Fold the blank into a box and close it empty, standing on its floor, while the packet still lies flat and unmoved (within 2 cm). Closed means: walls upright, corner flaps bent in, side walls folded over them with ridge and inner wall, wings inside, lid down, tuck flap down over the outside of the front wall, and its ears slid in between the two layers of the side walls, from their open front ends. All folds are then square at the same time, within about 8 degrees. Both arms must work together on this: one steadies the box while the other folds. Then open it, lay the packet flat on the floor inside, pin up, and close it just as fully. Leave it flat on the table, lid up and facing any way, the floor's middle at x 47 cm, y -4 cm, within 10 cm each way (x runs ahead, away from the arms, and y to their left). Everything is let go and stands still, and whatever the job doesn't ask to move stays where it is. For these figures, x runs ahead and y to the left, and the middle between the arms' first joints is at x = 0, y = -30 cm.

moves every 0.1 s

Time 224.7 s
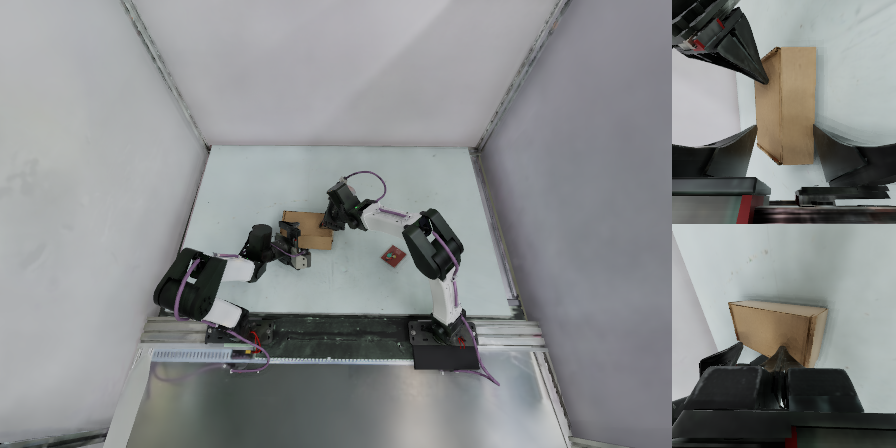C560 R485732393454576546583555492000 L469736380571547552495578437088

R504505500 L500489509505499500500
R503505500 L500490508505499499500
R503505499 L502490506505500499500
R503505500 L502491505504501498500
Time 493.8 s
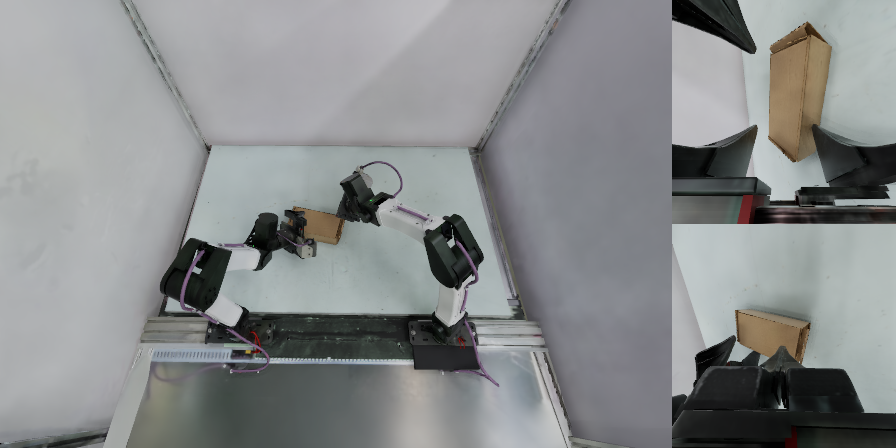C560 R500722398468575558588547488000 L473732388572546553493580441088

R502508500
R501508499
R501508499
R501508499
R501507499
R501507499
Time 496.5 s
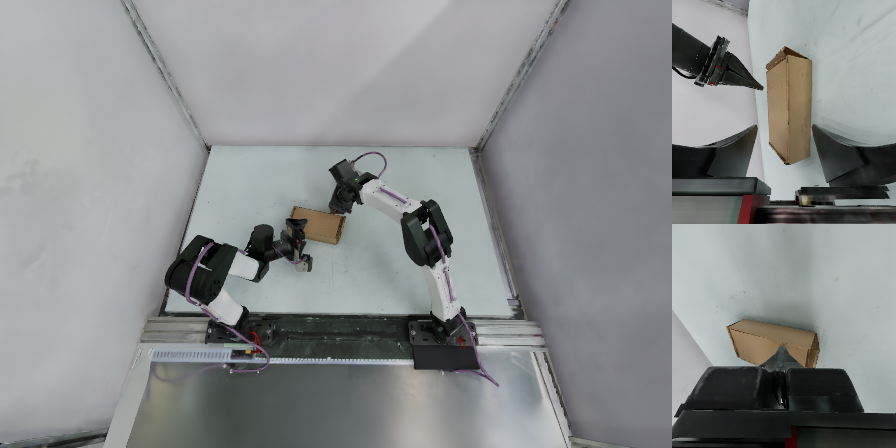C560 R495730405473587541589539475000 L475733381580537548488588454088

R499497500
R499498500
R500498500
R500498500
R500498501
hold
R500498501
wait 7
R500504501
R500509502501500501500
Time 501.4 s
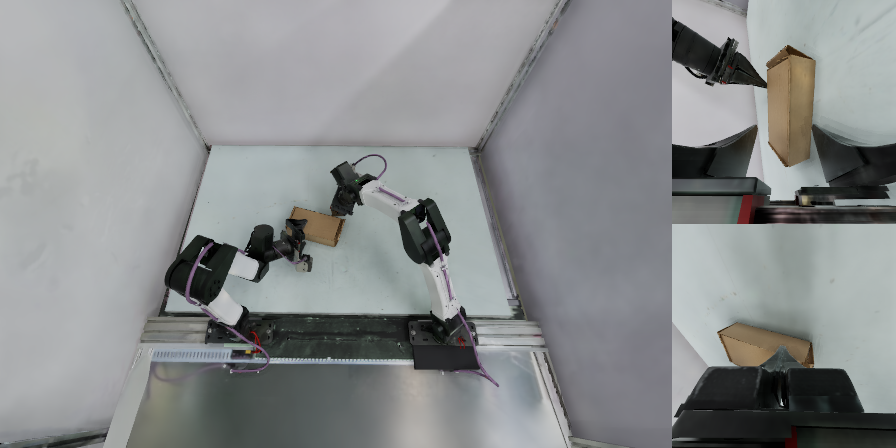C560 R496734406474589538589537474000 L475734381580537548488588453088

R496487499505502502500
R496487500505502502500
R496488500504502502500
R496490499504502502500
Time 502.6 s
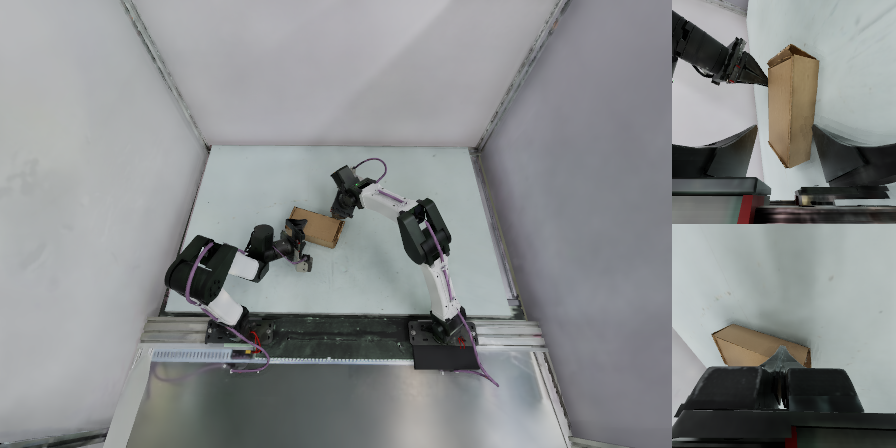C560 R496737405474588539589538474000 L475734381579537548488588453088

R497487500503501501500
R498490501
R501496501
R502502501
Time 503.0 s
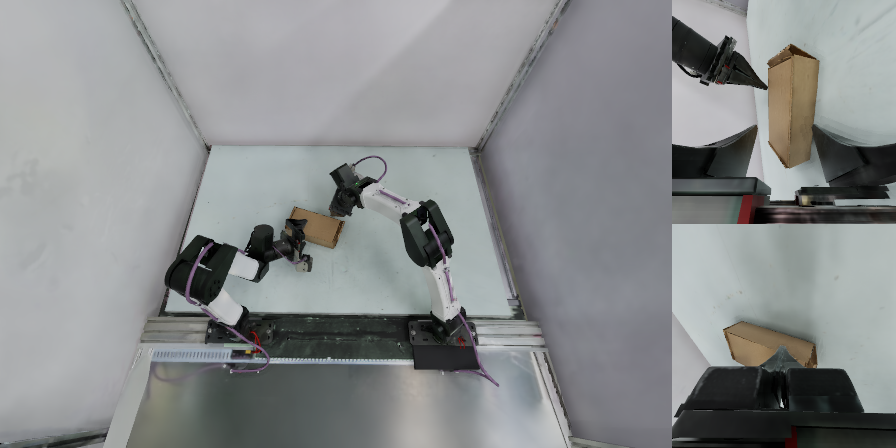C560 R495733405473587542588540474000 L475734381579537548488588453088

R502505500
R501504500
R501504500
R501504500
R501504500
R501504500
R501504500
R501504500
R501504500
R501504499
R500504499
R500504499
R500504499
R501503500
R503499499498504499500
R505494499498508498500
R503487500499509499500
R500479503500508500500
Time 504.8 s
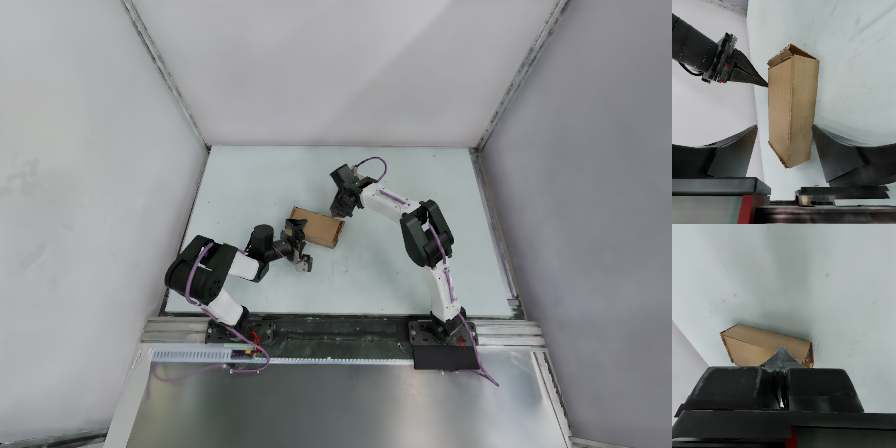C560 R497734404477588541587538468000 L475734381579537548488588453088

R497477505502506501500
R495477506503504502500
R495483500503502502500
R494486495
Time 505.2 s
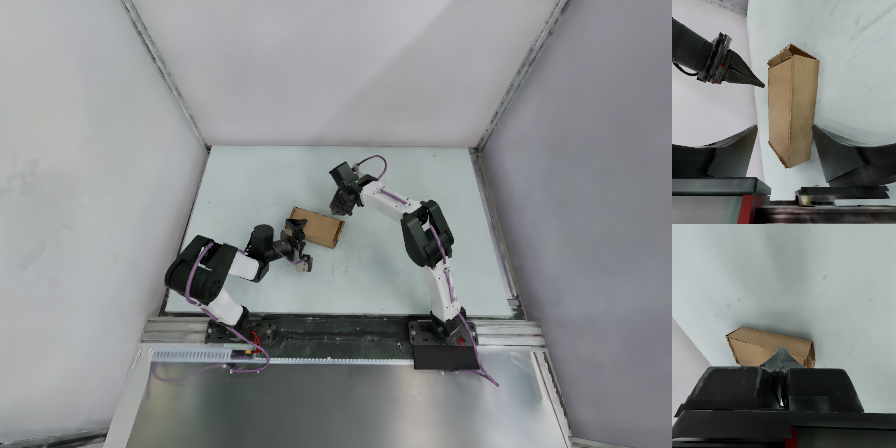C560 R496731405478588542586538465000 L475734381579537548488588453088

R493486492
R493486490
R492484490503500502500
R491479493505500503500
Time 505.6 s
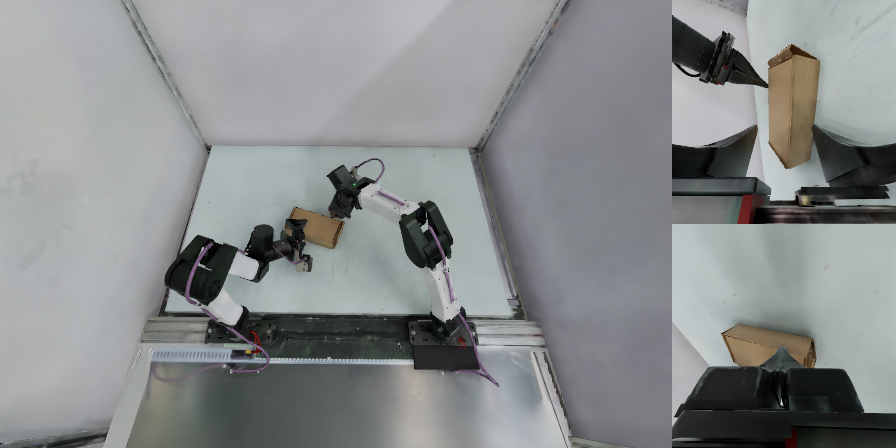C560 R495733403479589541586537465000 L475734381579537548488588453088

R492484494505500503500
R493489496504500503500
R495492498504500503500
R496492499503500503500
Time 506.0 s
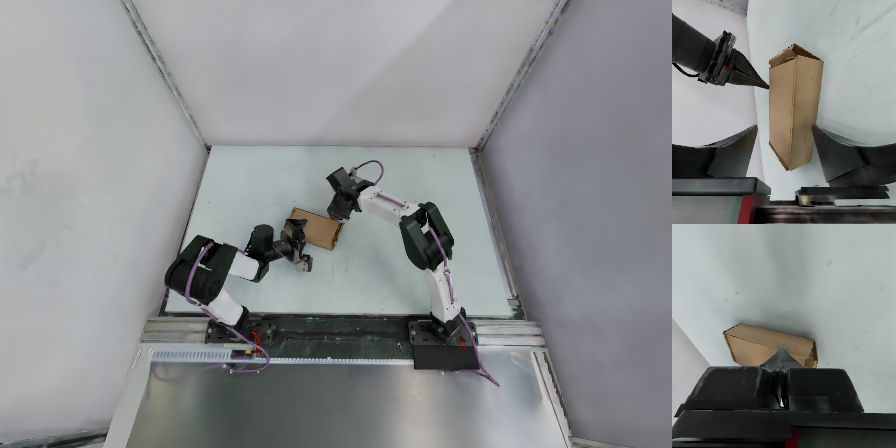C560 R495733402478588543586538465000 L475734381579537548488588453088

R497495497
R496494498
R495491500503500502500
R495491500502500502500
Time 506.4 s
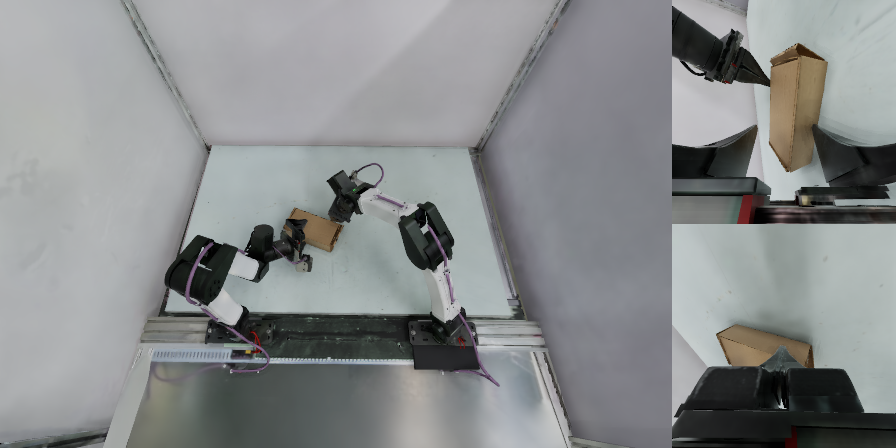C560 R495735401479588542586538465000 L475734381579537548488588453088

R495493499
R495494499
R496494499
R496493499
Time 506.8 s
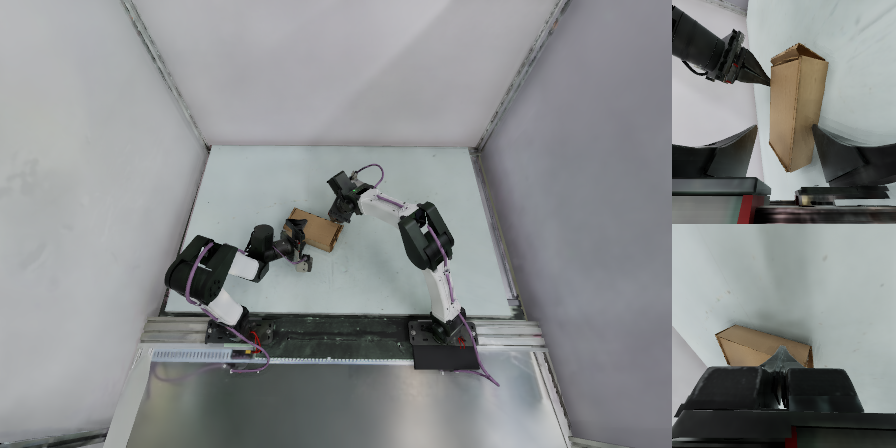C560 R495736401479588542586538465000 L475734381579537548488588453088

R495492499
R495491499
R495491499
R495491499
R496491499
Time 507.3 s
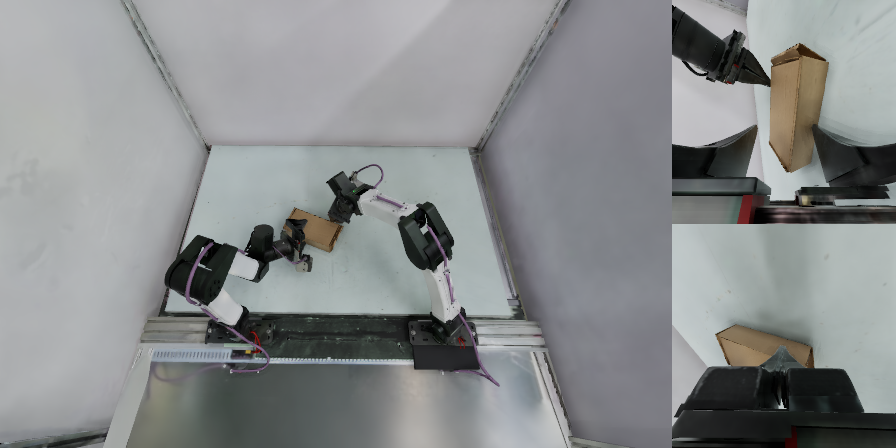C560 R495736401478588543585538465000 L475734381579537548488588453088

R497492500
R498492501
R499492501
R500492501
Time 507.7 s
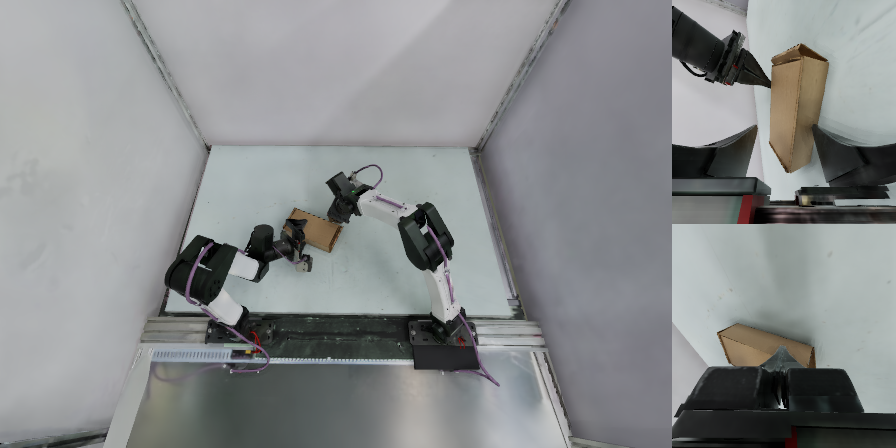C560 R494735400477587543585539465000 L475734381579537548488588453088

R500494501
R500497501
hold
R501502500
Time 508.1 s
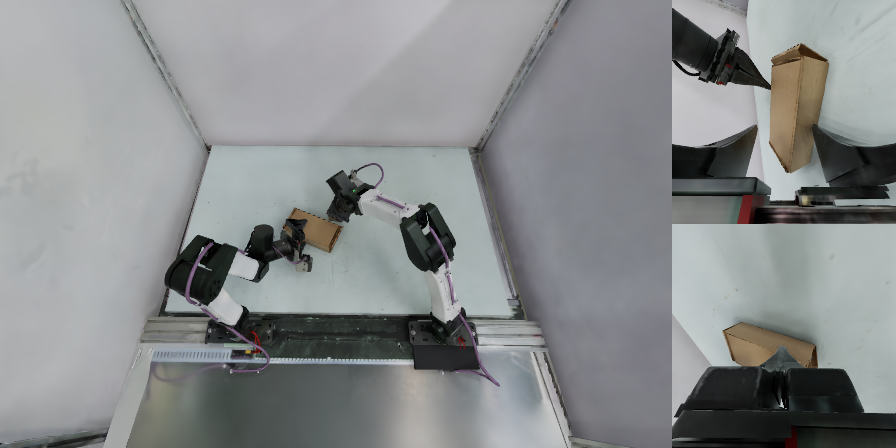C560 R494734401477587544585540466000 L475734381579537548488588453088

R501502500
R501502500
R501502500
R501502500
R501502500
R501502500
R501502500
R501502500
R501502500
R501502500
R502499499499500498500
R503495497
R503490498
R501485499
R499479502
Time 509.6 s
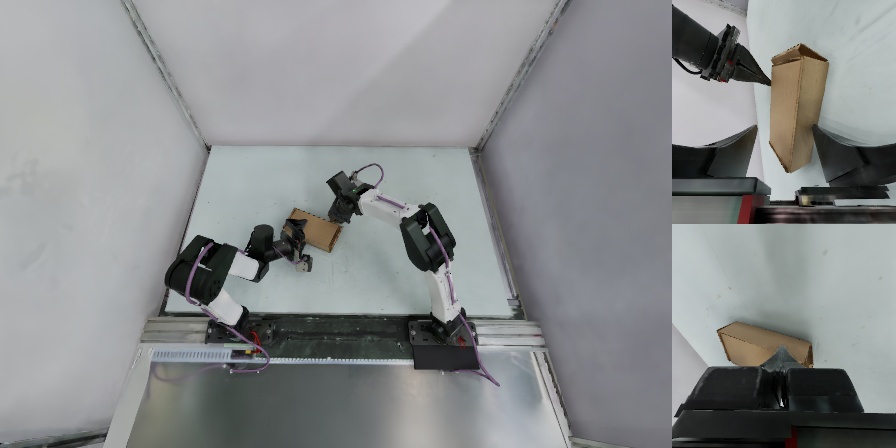C560 R495734399479588542586537465000 L475734381579537548488588453088

R496473505502499502500
R495476506503499502500
R497481504
R498484503
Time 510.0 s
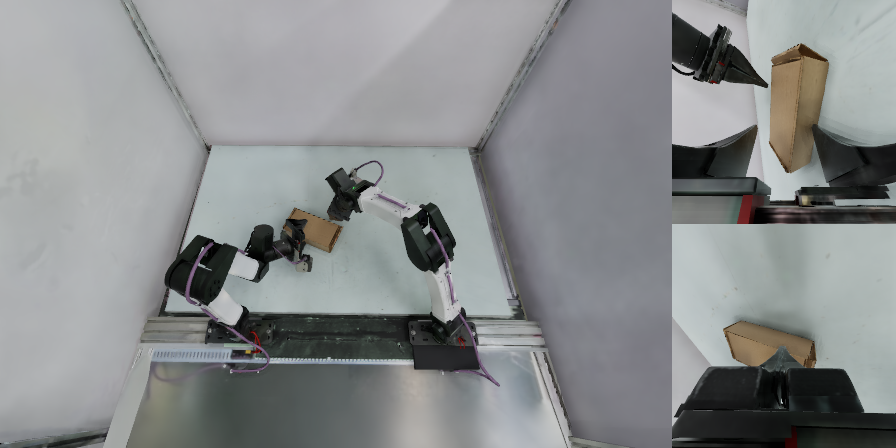C560 R495732400479588542586538465000 L475734381579537548488588453088

R498484503
R497484503
R497484504
R497485504
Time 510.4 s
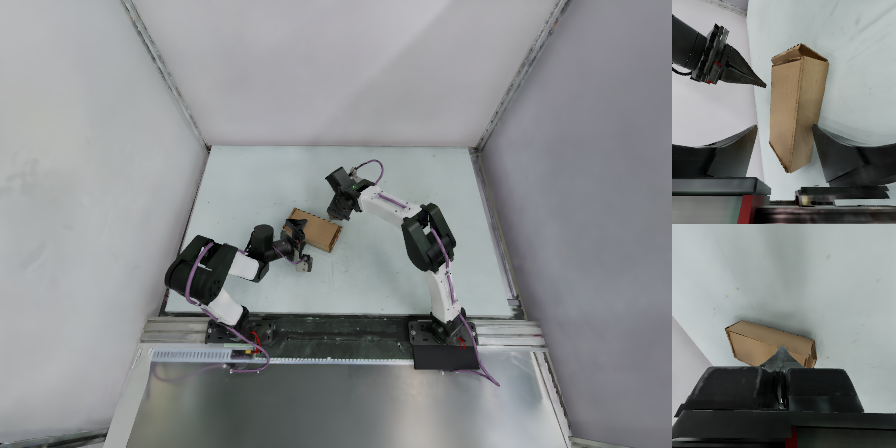C560 R494730400478588543585538465000 L475734381579537548488588453088

R498488502
R499494501
hold
R501504499
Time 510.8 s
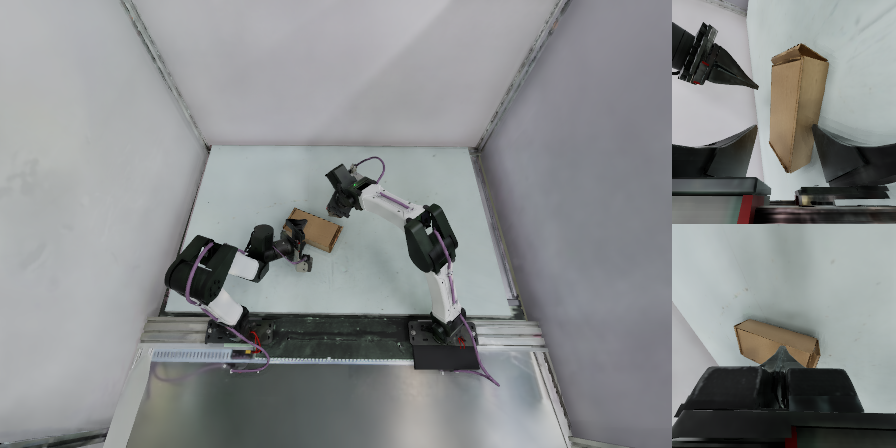C560 R494727401477587544585540466000 L475734381579537548488588453088

R500504499
R500504500
R500504500
R500504500
R500504500
R500504499
R500503499
R500503499
R500503500
R500503500
R500503500
R500503500
R500503500
R500503500
R501500504506509498500 L499500498
R502497509512517496500 L498500495
R499497504515519495500 L500503487500504500500
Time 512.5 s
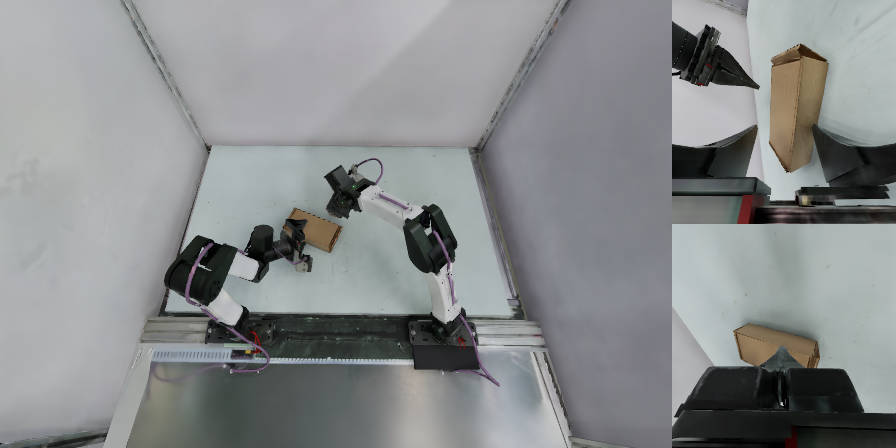C560 R494728402482585549584539463000 L474734381579537548488588453088

R495494497515517495500 L503506479499508501500
R494492494511512498500 L500506479498515500500
R496489495508508500500 L497505482498520499500
R500488497506505502500 L488500495499517499500
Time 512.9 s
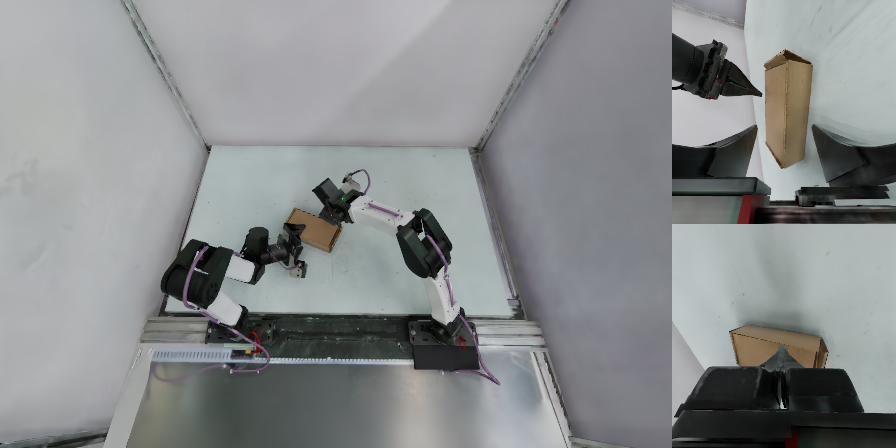C560 R491730398490583556584537460000 L472736377583538541483587454088

R501489495504504501500 L486495506500513498500
R502488497504504502500 L494491507501510498500
R501487499504503502500 L501494502500508498500
R501487499504503502500 L506499495498507498500
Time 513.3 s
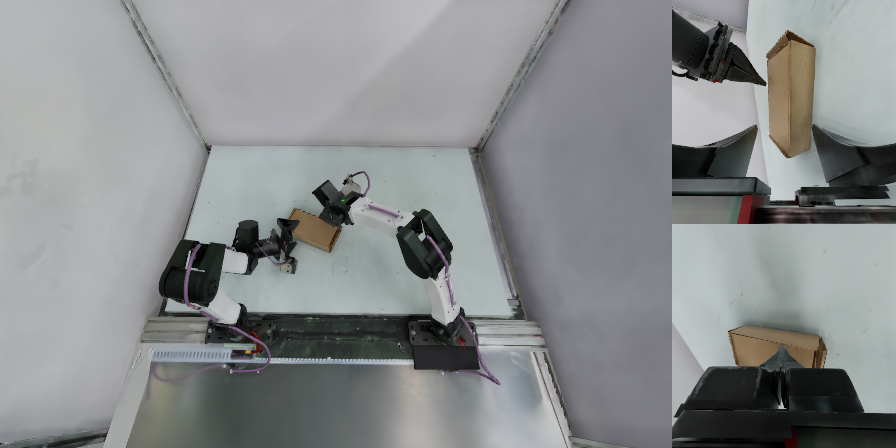C560 R491730397491582556583538459000 L467734380585537538481588457088

R502487500504503501500 L506500494498506498500
R502487500504503501500 L505499497499504498500
R502487500504502501500 L505499498499504498500
R501488500503502502500 L504499499499503498500
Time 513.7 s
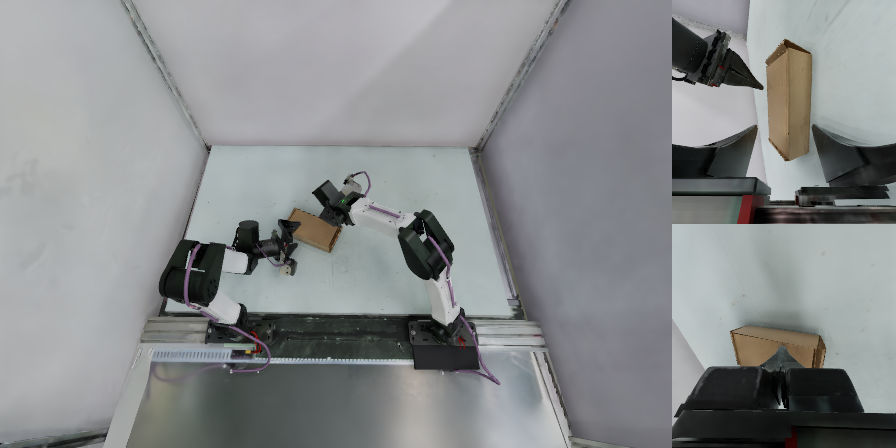C560 R492729397491582557583538458000 L468734378586536535480588457088

R500492500 L503499500
R500497501
R501503500 L501503499
R501505499 L499503500
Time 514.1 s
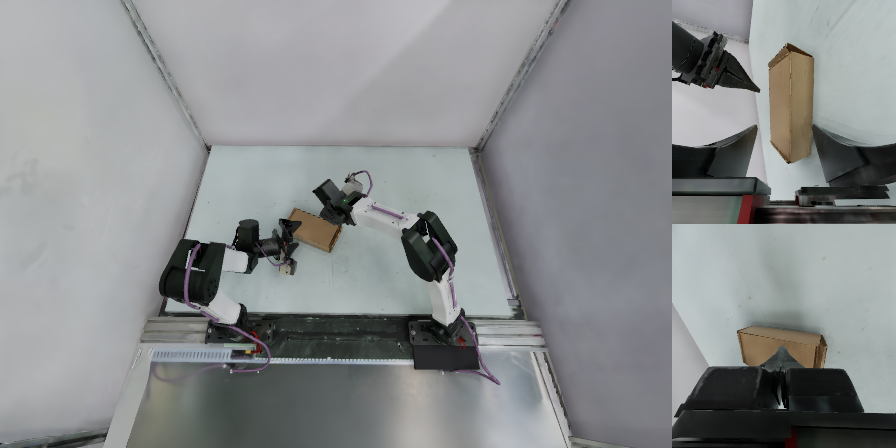C560 R492726398490580559581541458000 L469733378588535533481588457088

R500504499 L499503501
R500503500
R499502500
R499502500
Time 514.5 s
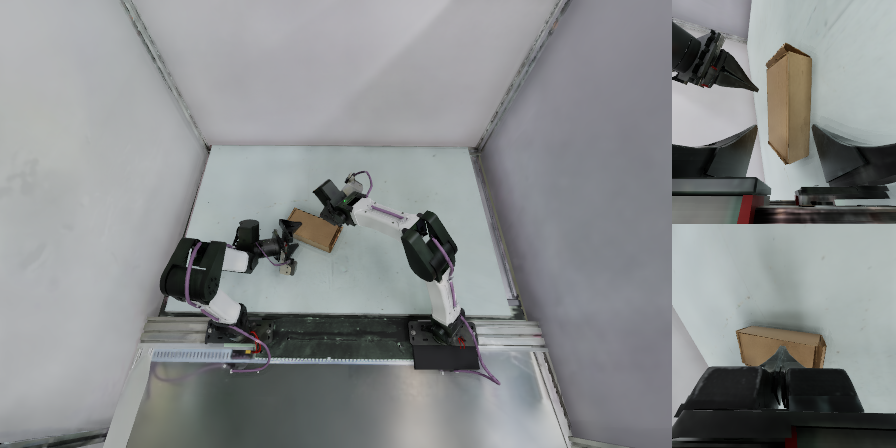C560 R492726397491580559581541458000 L469734378588536533480588456088

R499502500
R499502500
R499502500
R499502500
R499502500
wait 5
R499504501
R498505501
R498508501
R498509501
R499509501
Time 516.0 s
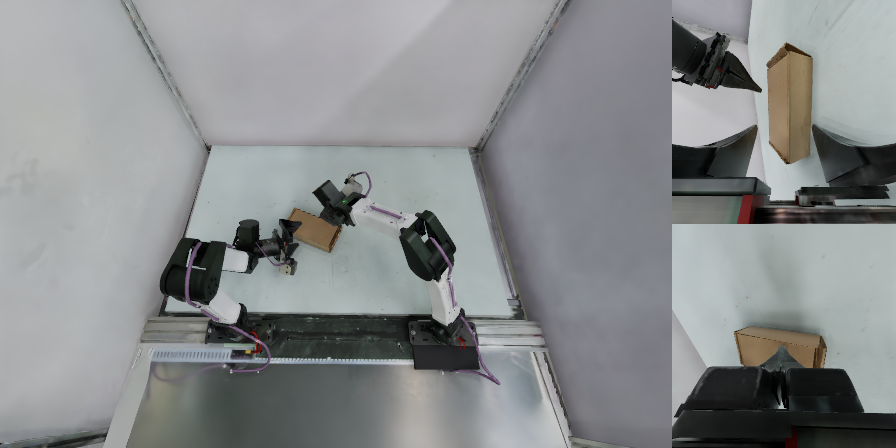C560 R491728398491580559581540458000 L469734378588535533481588457088

R500511499
R501511498
R503512497
R502510497
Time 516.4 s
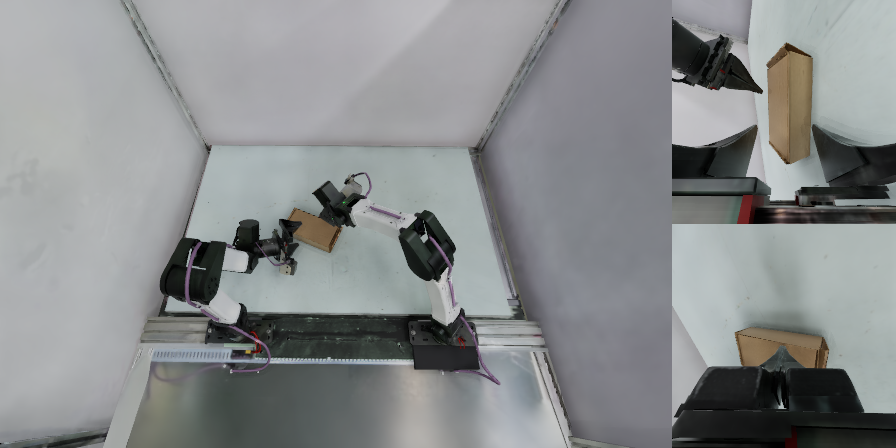C560 R491728398490579560581542458000 L469734378588535533481588457088

R502509497
R503509497
R503509497
R503508497
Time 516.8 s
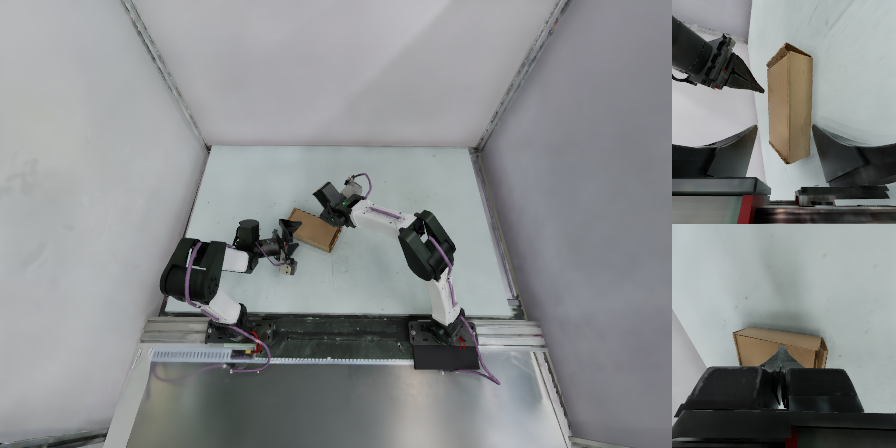C560 R491729398490580560581541458000 L469734378588535533481588457088

R501505498
R501502499
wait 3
R499500500
R499501500
R499502500
R499504500
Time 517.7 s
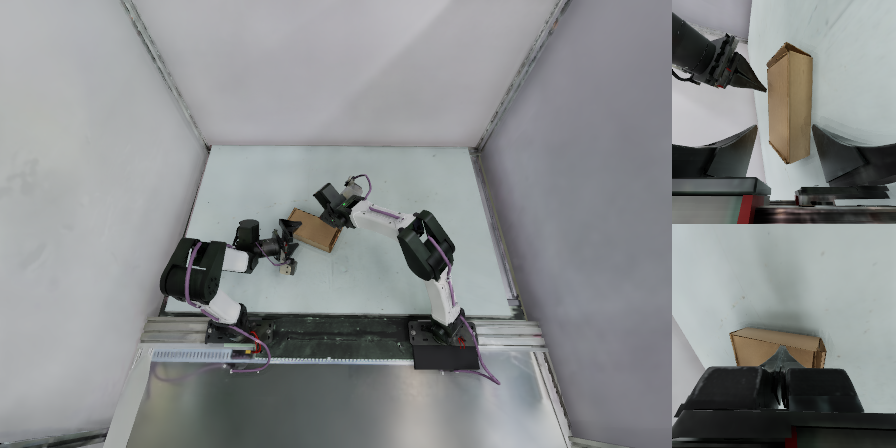C560 R492731398491580559581541458000 L469734378588535533480588457088

R500505500
R500506499
R500505499
R500503500
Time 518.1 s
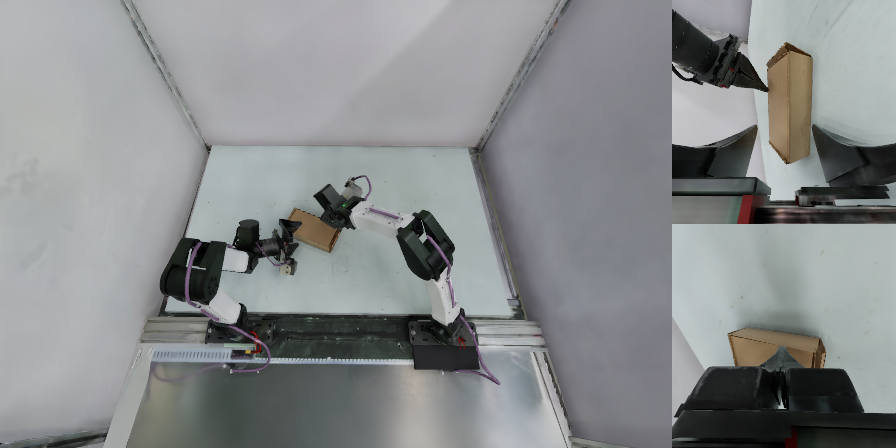C560 R492732398490580559581541458000 L469734378587535533480588457088

R500502500
R500502499
R500502499
R500502499
R500502499
R500502499
R500502499
R500502499
R500502499
R500502499
R501502499
R500502499
R500502499
R501502499
R500502499
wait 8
R501502501
R502502502
R502502503
R503502504
R503502505
R504502506
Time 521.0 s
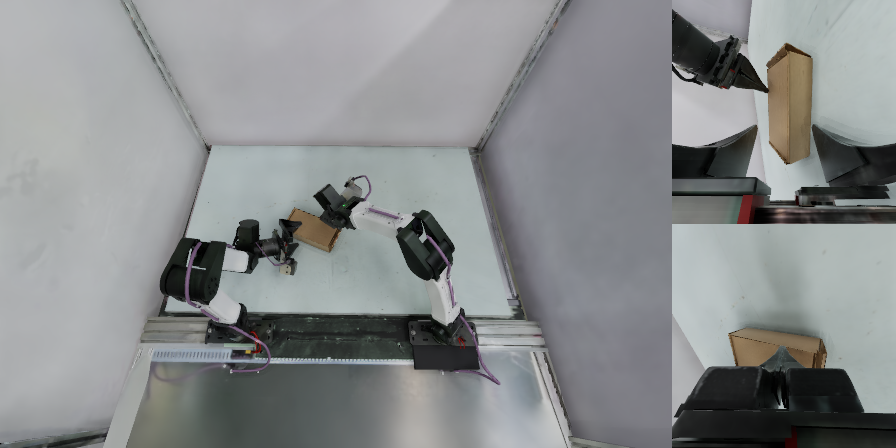C560 R491732398490580560581541458000 L469734378587535533480588457088

R504502506
R505502507
R504502507
R505502507
R505502507
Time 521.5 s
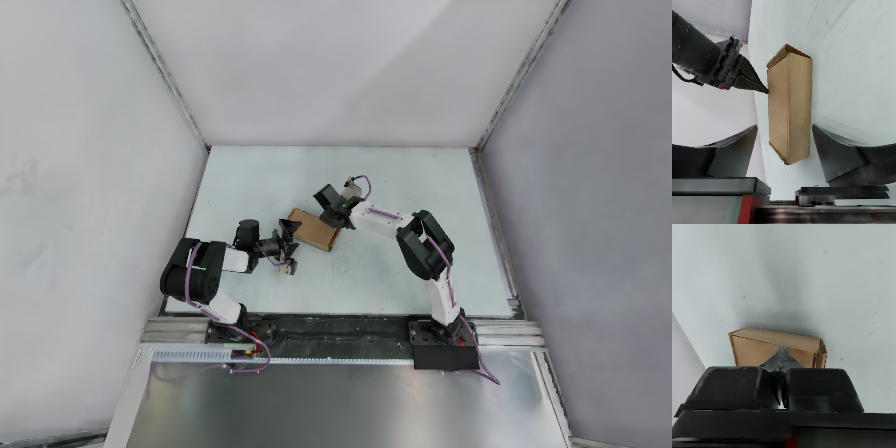C560 R491732398489580560581542459000 L469734378587535533480588457088

R505502507
R505502507
R505502507
R505501506
R505502506
R506501507
R506502506
R506501507
R506501507
R506501507
R506501507
R506500508
R506500508
R507500509
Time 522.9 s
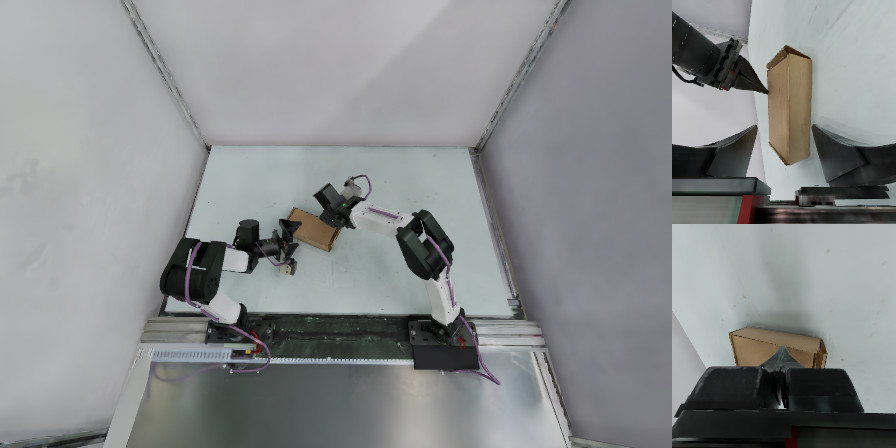C560 R491732398489580559581542459000 L469734378587535533480588457088

R507500508
R508500509
R508500509
R508500509
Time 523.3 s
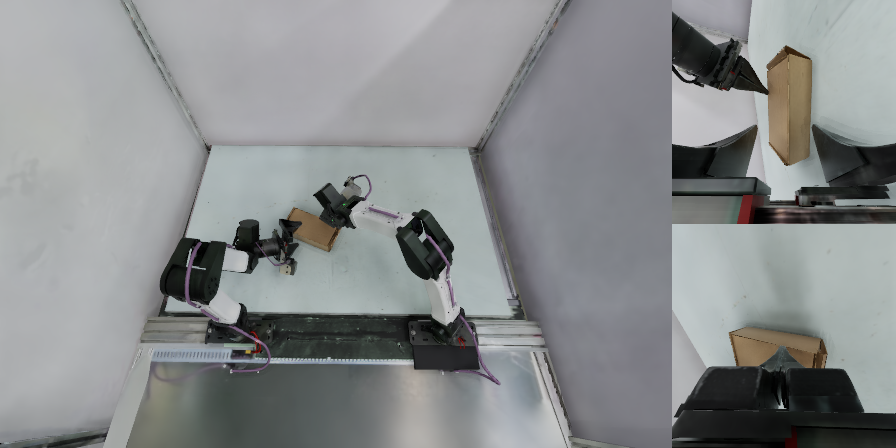C560 R490732398488580559581542459000 L469734378587535533480588457088

R509500510
R509500510
R509500510
R509500509
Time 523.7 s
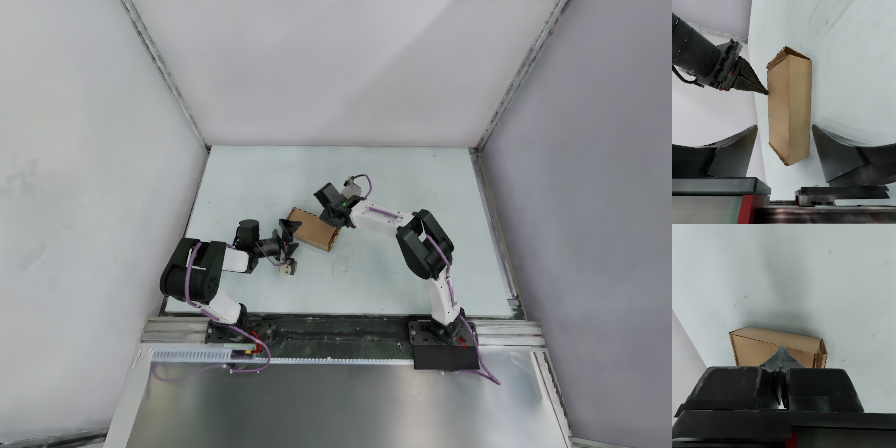C560 R490732399488580559581542460000 L469734378587535533480588457088

R509500509
R509500509
R509500509500501497500
R509500509500501497500
R509500509
R510500508
R510500507
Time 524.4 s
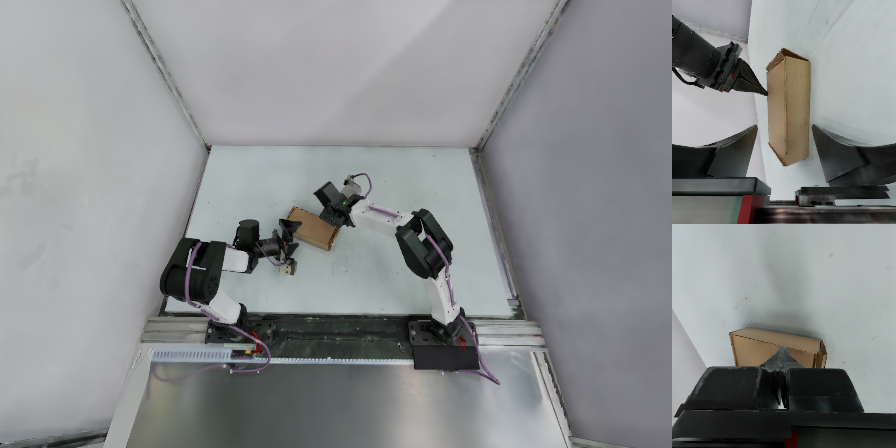C560 R490732400488580559581542460000 L469734378587535533480588457088

R509500505
R509500505
R508501504
R508501502
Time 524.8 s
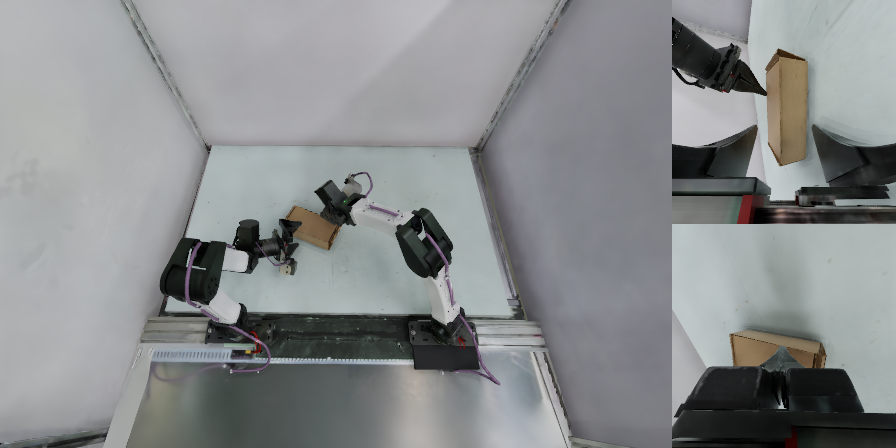C560 R491732401488580559581542459000 L469734378587535533480588457088

R506501500
R505501498
R504501498
R503500498
R503500498
R503500498
R502500499
R502500499
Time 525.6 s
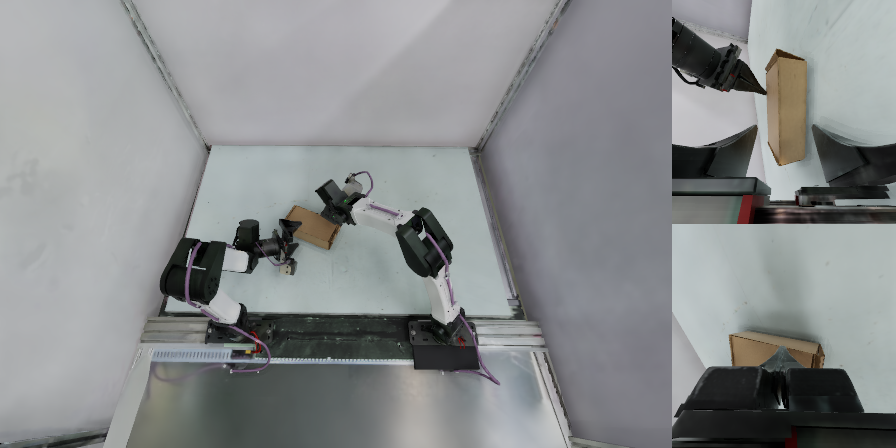C560 R492732401489580559581542459000 L469734378587535533480588457088

R503500500
R503500501
R503500502
R503500502
R504500503
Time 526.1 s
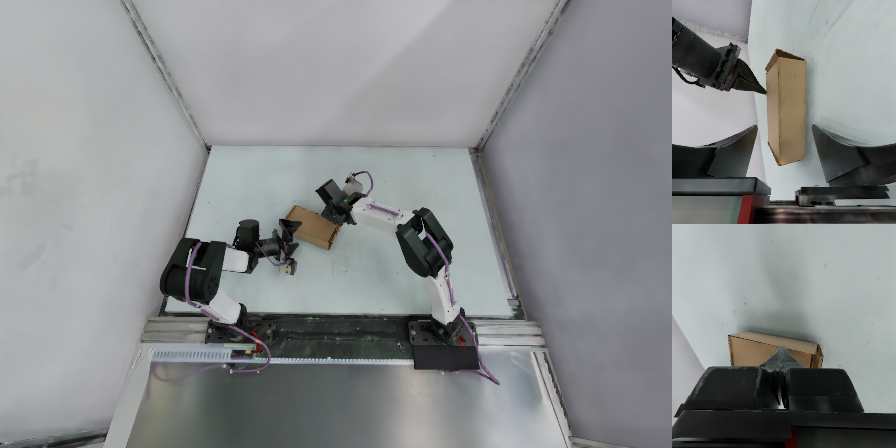C560 R492732402489580559582541459000 L469734378587535533480588457088

R504500504
R504500504
R503500504
R501500503
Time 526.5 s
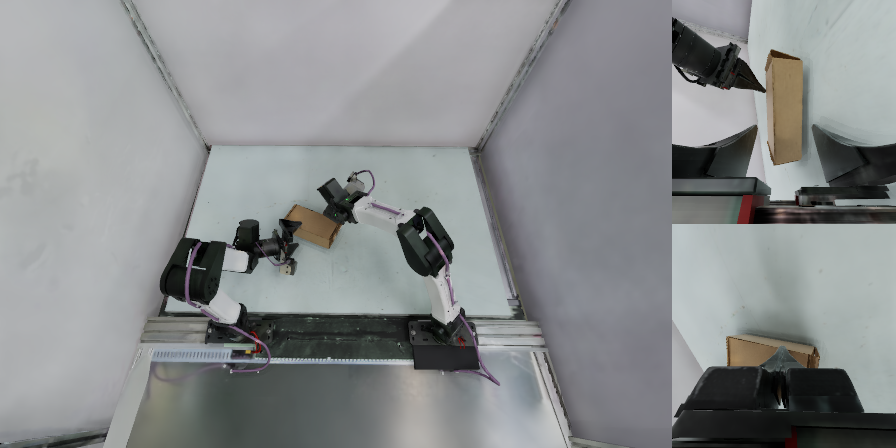C560 R494732403491580559582540459000 L469734378587535533480588457088

hold
R497499500
R496499500
R495499500
R495499500
R495499500
R495499500
R496499500
R496499500
R496500499
R496500499
R496500499
R497500500
R497500500
R497500500
R497500500
R498500500
hold
L501494503505500498500
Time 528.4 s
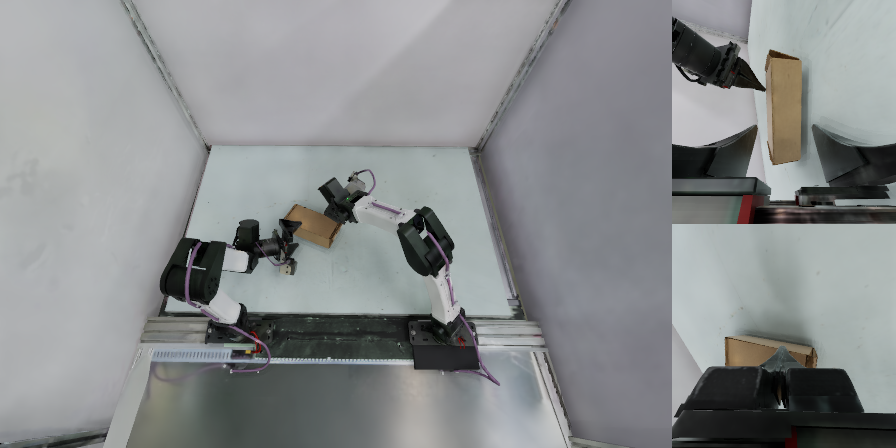C560 R495732403491580559582539458000 L469734378588535533481588457088

L502488507511500497500
L502494505511500496500
L501504500507500497500
L502510499502500498500
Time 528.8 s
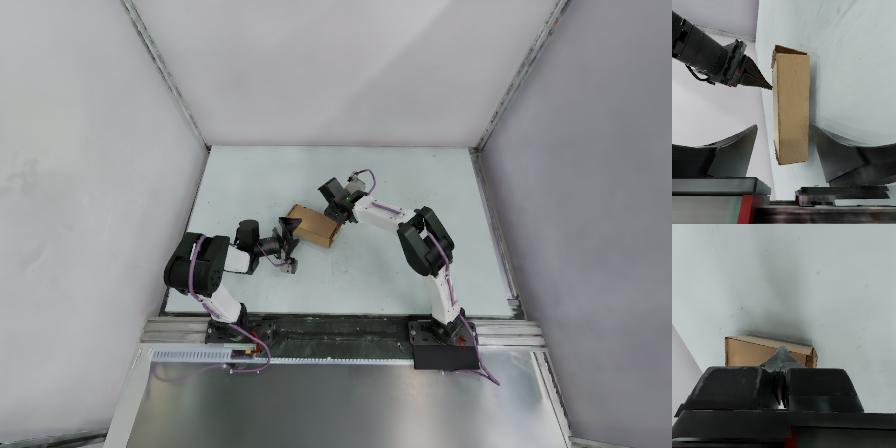C560 R495732403491580559582539458000 L469733381588531536483592464088

L504509502500501499500
L504503503
L504502506
L505499508
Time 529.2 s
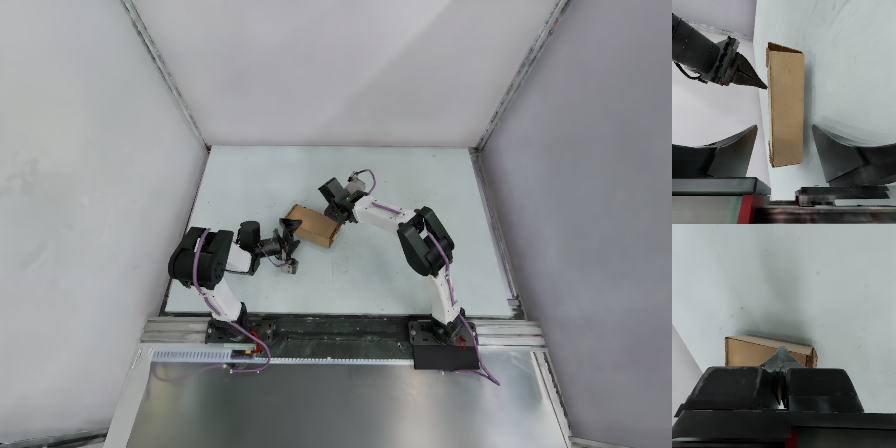C560 R495732403491580559582539458000 L470735382588531536483591463088

L506499509
L507500509
L508500508
L509500508
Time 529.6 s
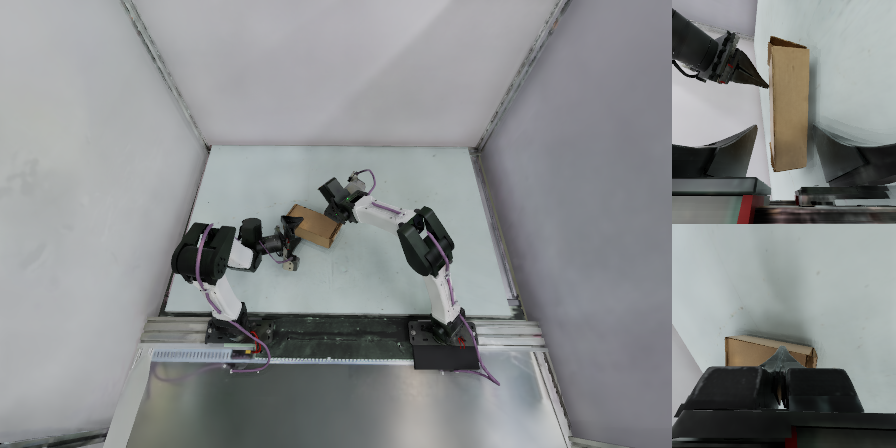C560 R495732403491580559582539458000 L471735384588531536483591463088

L507500506
L505500504
L503500502
L503500501
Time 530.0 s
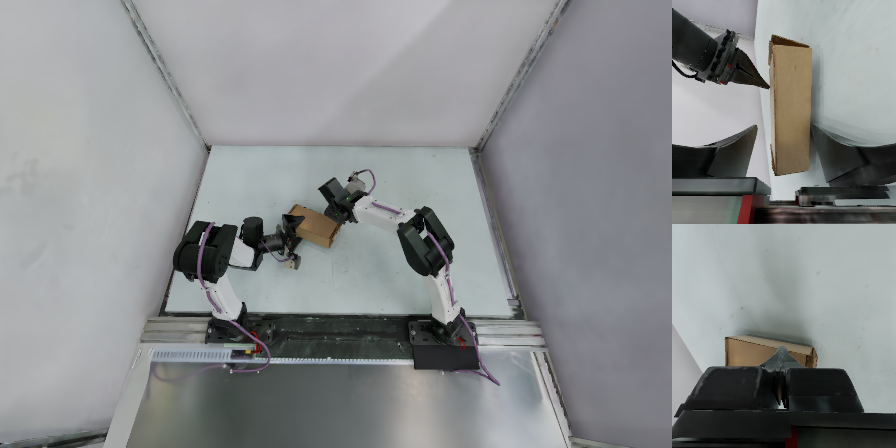C560 R495732403491580559582539458000 L471735385588530536483591463088

L503500501
L503500501
L503500501
L502500501
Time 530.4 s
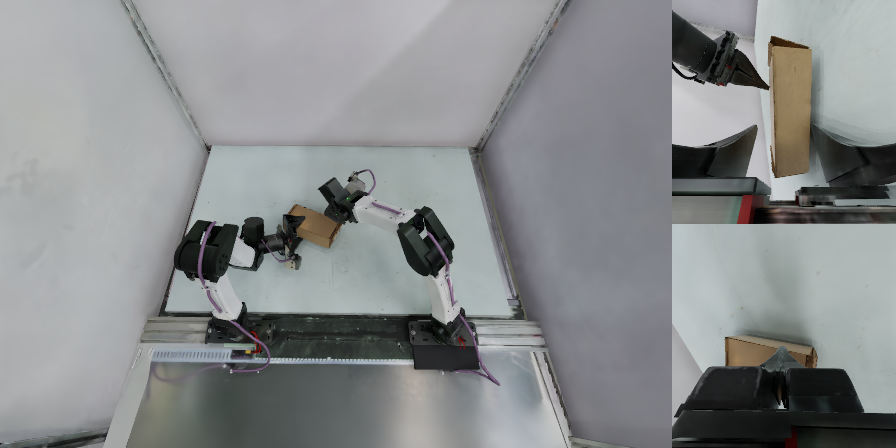C560 R495732403491580559582539458000 L472735386588530536483592463088

hold
hold
hold
hold
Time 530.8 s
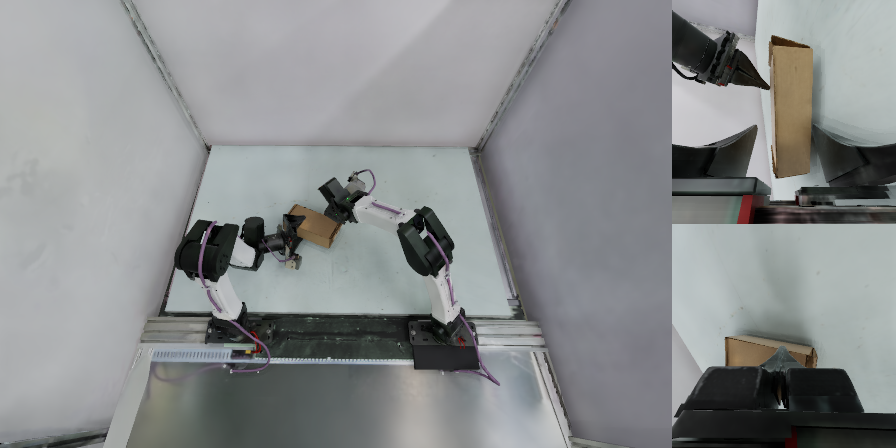C560 R495732403491580559582539458000 L472735386588530536483592464088

L500500501
L501500503
L502499504499500500500
L502500504
L501499501
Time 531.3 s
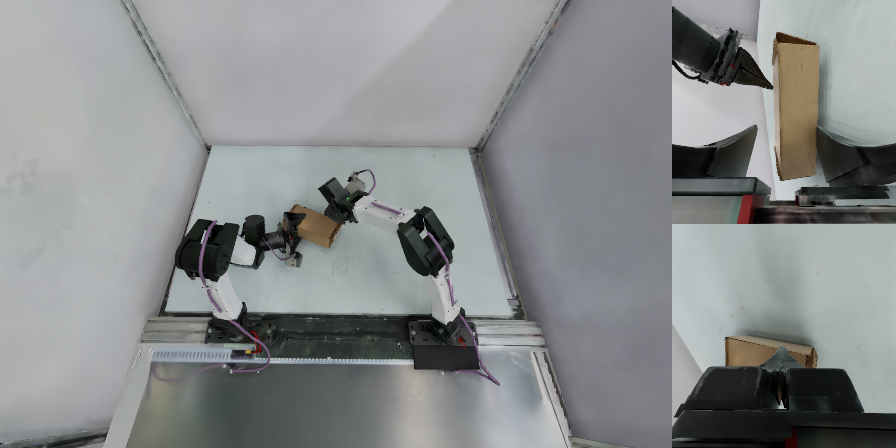C560 R495732403491580559582539458000 L473734388588529536484592465088

L500500498497500500500
L499499496497500500500
L499496496
L499493496
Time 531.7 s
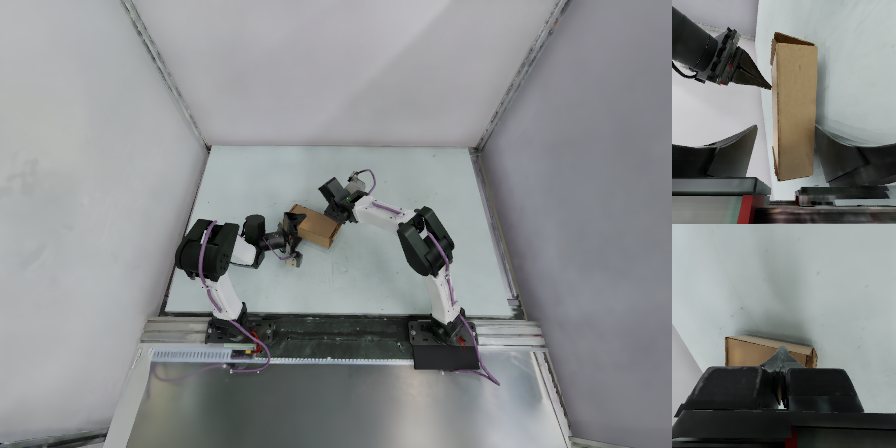C560 R495732403491580559582540458000 L473735387588530536484592463088

L499491495
L498490495
L498492494
L498493493
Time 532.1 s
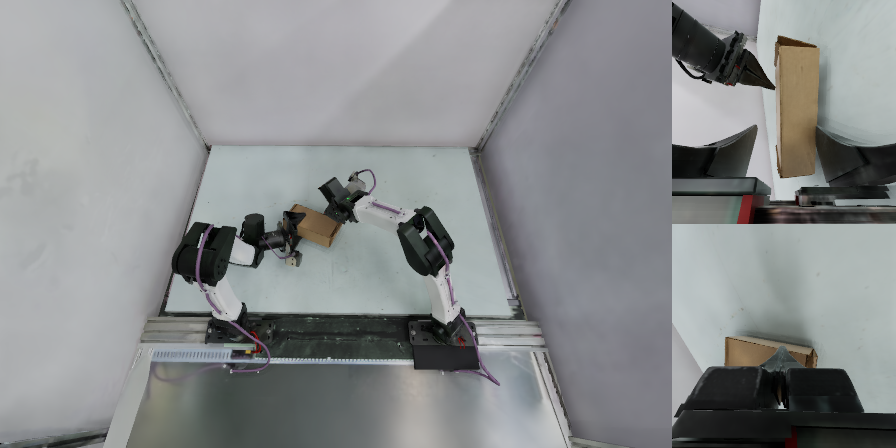C560 R495732403491580559582540458000 L473732387588530536484592464088

L497493493
L497494493
L498496494
L498498494
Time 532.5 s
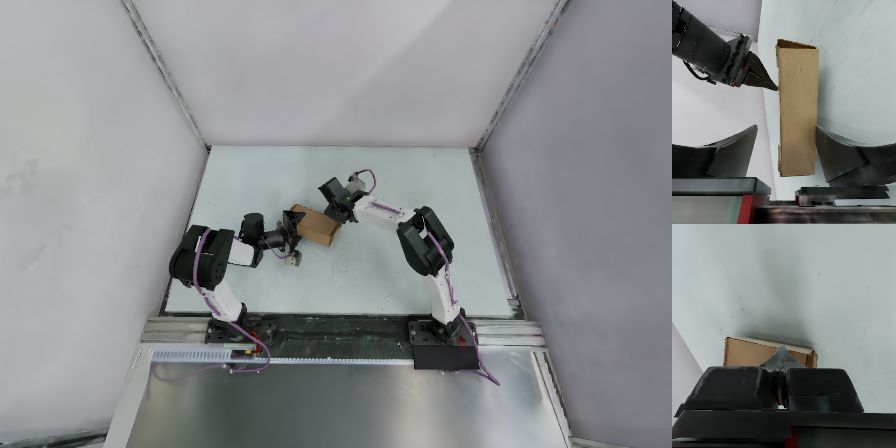C560 R495732403491580559582540458000 L473731387588530536484592464088

L498499495
L498499495
L498499495
L498499495
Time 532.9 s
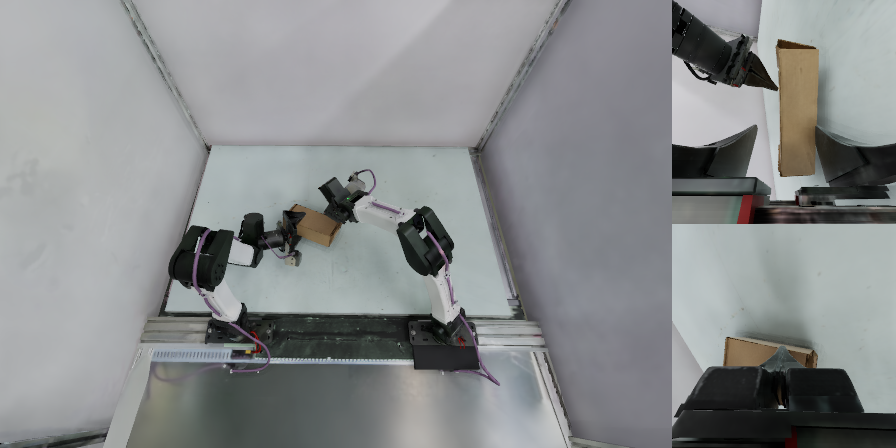C560 R495732403491580559582540458000 L473731386588530536484592464088

L498500496
L498501496
L499502497
L500502497
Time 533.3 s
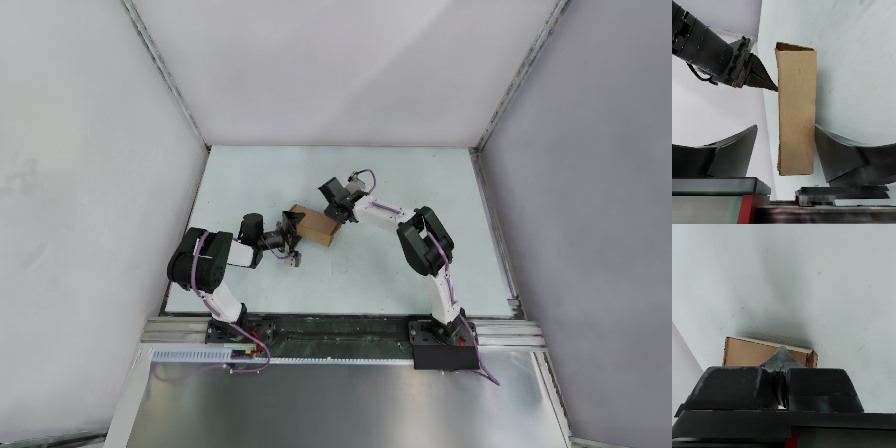C560 R494732403490580559582540458000 L472731386588530536484591463088

L501501498
hold
hold
hold
